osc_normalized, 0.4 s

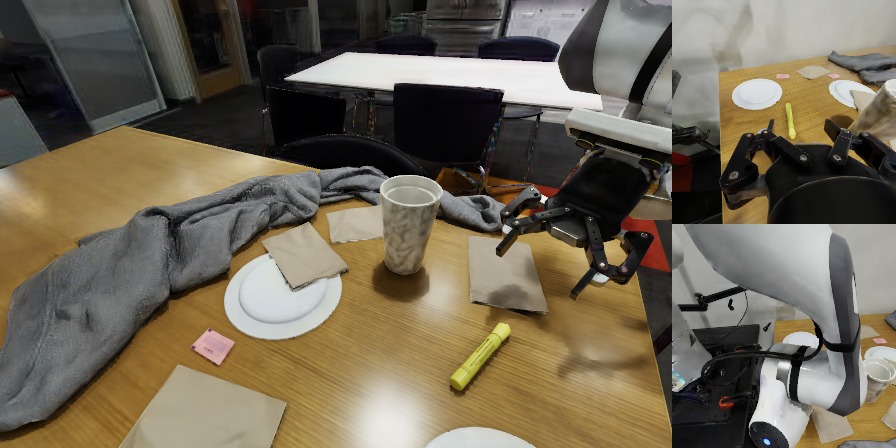R 415 -4 99, 38 79 -49, 90 -43 2, 88. Camera 483 348 396, 40 -69 -60, -88 -47 -5

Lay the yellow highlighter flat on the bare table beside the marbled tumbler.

[-0.002, -0.001, 0.000, 0.006, 0.001, 0.006, -1.00]
